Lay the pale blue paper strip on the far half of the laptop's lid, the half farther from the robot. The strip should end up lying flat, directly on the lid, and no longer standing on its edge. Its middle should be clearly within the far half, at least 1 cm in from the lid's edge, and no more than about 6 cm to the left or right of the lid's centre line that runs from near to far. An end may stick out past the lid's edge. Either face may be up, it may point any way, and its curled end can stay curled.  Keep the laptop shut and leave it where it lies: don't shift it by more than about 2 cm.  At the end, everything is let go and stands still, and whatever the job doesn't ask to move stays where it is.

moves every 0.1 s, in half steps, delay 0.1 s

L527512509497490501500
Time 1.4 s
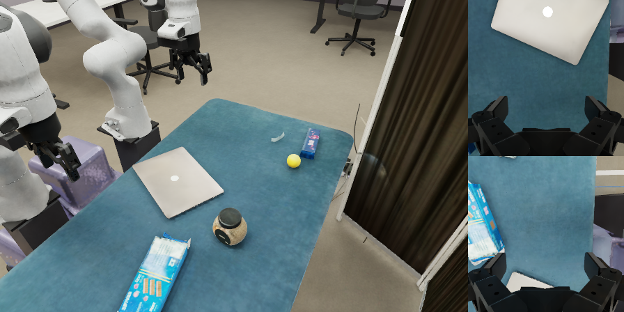C540 R400621383500600501414499551085e297536441 L464617487504600498415505552085e359536549

L553522520496480500500
L559526521497480501500
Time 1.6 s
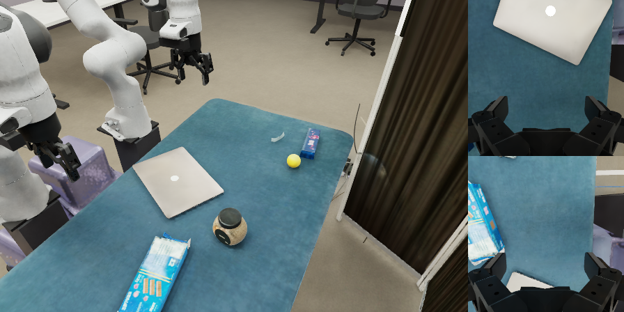C540 R400621383500600501414499551085e297536441 L469618490504600496411506545085e362535547

L554524517497480501500
L553522516497478501500
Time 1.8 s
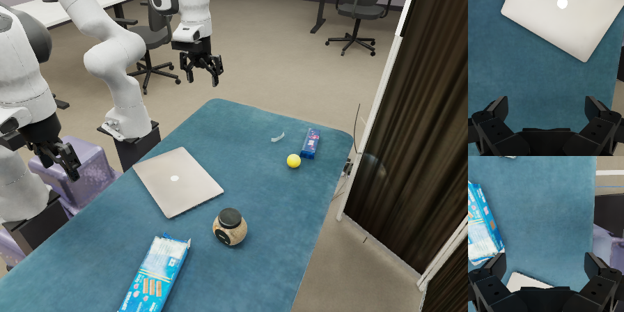C540 R400621383500600501414499551085e297536441 L474621491504600496408506539085e366533545

L560528524496476500500
L561532522496476500500
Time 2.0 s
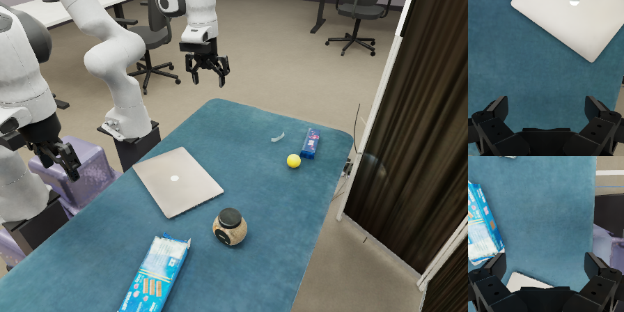C540 R400621383500600501414499551085e297536441 L481624494504600495405506530085e370531542

L561530518496476500500
L557528520496478503500
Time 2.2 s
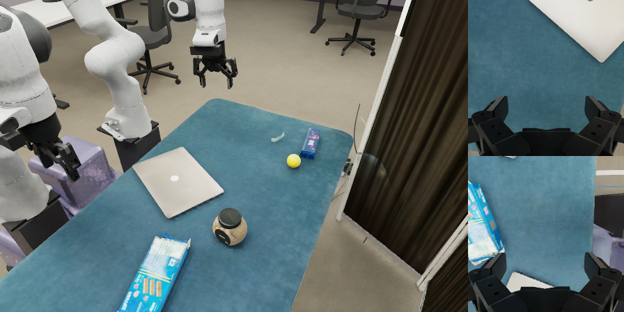C540 R400621383500600501414499551085e297536441 L486627496505600493403507522085e375530540

L559532521496478503500
L561532518496476500500
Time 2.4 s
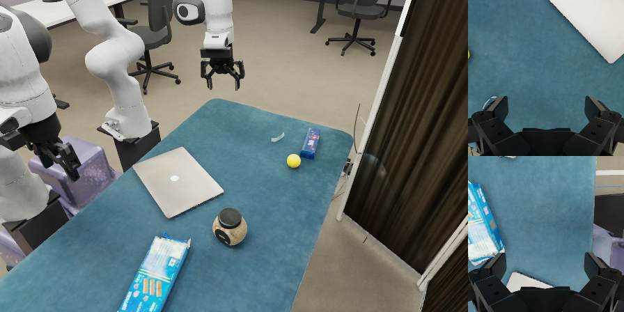C540 R400621383500600501414499551085e297536441 L492630498505600493401506513085e381529537

L558534518496478500500
L557536520496478500500
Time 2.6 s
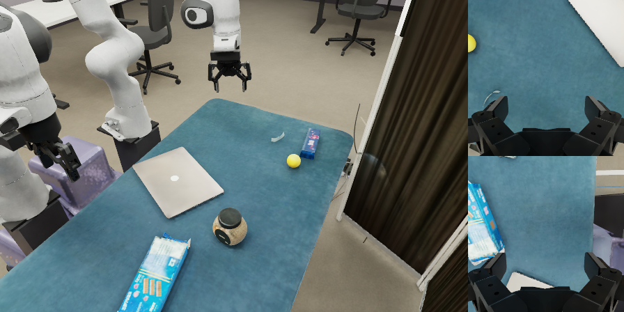C540 R400621383500600501414499551085e297536441 L498634500506599491400506505085e387528535

L558536518495476502500
L556534518496478500500
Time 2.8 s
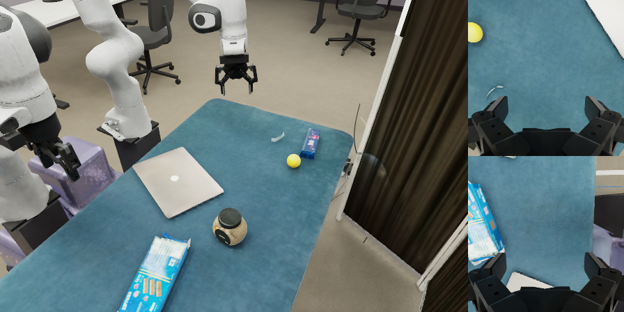C540 R400621383500600501414499551085e297536441 L504637503507599490400506496085e393528533

L554538517495478502500
L554540517496476500500
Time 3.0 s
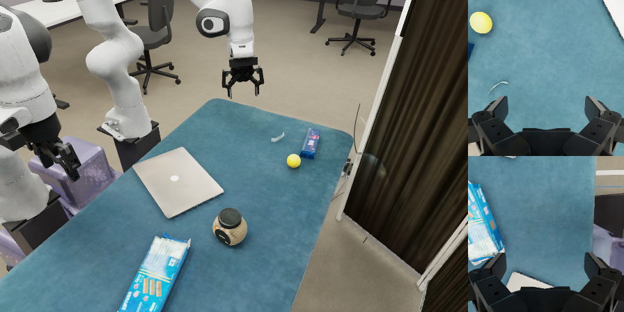C540 R400621383500600501414499551085e297536441 L509641504507599489401506488085e400528531

L553540518496476500500
L553542518496476500500
